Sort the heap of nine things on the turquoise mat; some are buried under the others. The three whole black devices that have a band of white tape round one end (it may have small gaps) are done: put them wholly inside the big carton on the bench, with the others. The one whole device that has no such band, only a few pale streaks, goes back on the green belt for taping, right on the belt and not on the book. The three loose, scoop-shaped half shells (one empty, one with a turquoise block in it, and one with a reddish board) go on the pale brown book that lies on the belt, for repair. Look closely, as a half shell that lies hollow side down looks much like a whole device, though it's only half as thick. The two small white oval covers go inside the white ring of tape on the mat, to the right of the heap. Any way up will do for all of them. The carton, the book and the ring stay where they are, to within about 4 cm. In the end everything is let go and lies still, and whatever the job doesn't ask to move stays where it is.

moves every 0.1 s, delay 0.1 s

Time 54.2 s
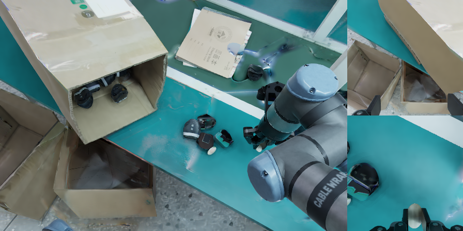C562 R569675316500600500600500493021 L402586314496588547600502506088

R545529423
R530522448
R517515469
R509508484
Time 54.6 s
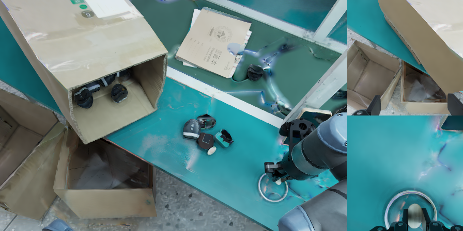C562 R580681296500600500600500491021 L402586314496588547600502506088

R504504492
R502502496
R501501498
hold
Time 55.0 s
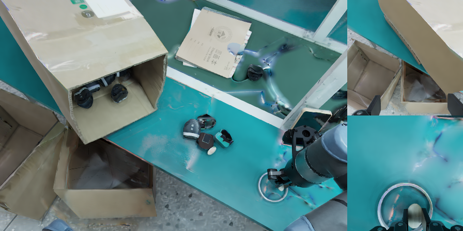C562 R581682293500600500600500491021 L402586314496588547600502506088

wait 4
R500503500
R500506500
R500509500
R500510500
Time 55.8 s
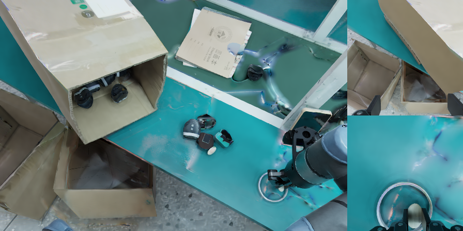C562 R581683293500600500600500491021 L402586314496588547600502506088

R500509500
R500508500
R500507500
R500505500500500500514
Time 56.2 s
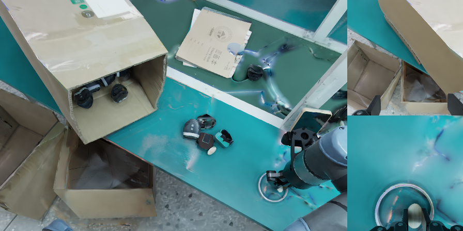C562 R581685293500600500600500491020 L402586314496588547600502506088

R500504501500500500512
R500502501500500500512
R500501500500500500512
R500501500500500500508
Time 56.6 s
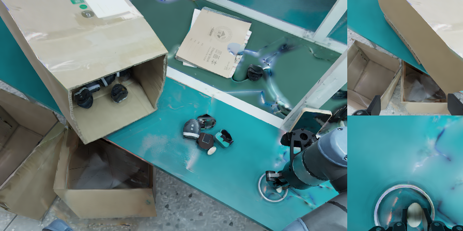C562 R581686293500600500600500491028 L402586314496588547600502506088

hold
R500496500
R500491500
R500486500500500500538
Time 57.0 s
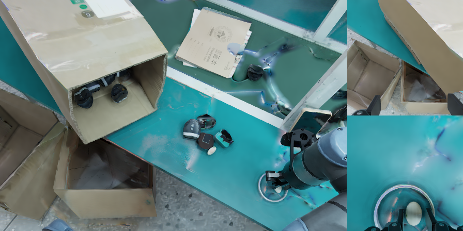C562 R582686293500600500600500491032 L402586314496588547600502506088

R500482501500500500538
R500485501500500500538
R500489500500500500538
R500493500500500500525
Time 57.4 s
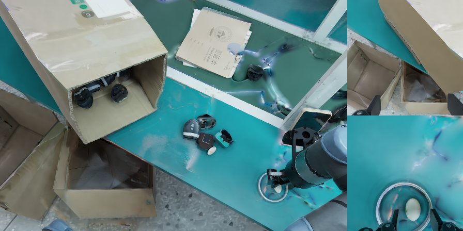C562 R582683293500600500600500491059 L402586314496588547600502506088

R500496500500500500511
R499497501
R499498501
hold
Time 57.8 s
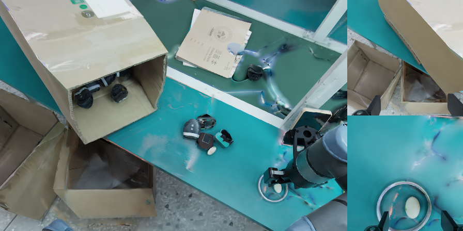C562 R582682293500600500600500491070 L402586314496588547600502506088

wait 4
R495497505
R482490521
R460480543500502500500
R432473566
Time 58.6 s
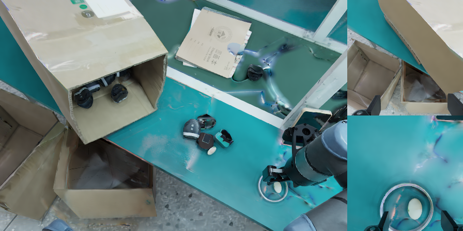C562 R580680295500600500600500491070 L402586314496588547600502506088

R404470585500503500500
R417477571
R400483576500503500500
R387491575500503500500
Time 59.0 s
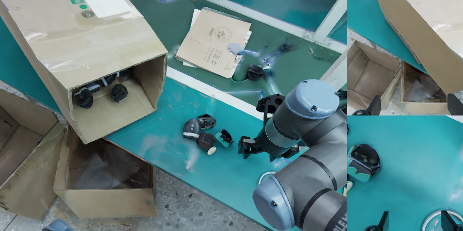C562 R560673314500600500599500488070 L402586314496588547600502506088

R408495559
R400501557
R405506548500502500500
R419508538
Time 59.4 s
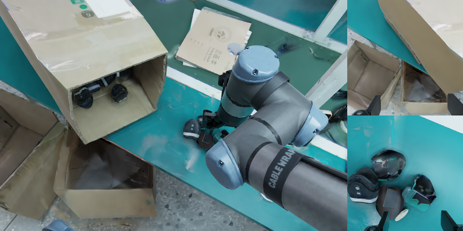C562 R539672328500600500599500487070 L402586314496588547600502506088

R441508526
R464506515
R481504508
R491502504
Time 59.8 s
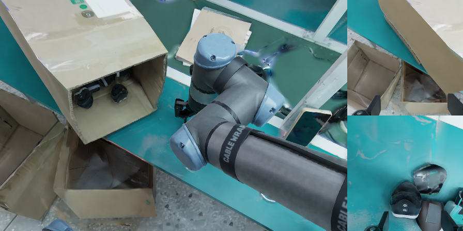C562 R523673336500600500599500486070 L402586314496588547600502506088

R496502502
R498501501
hold
hold
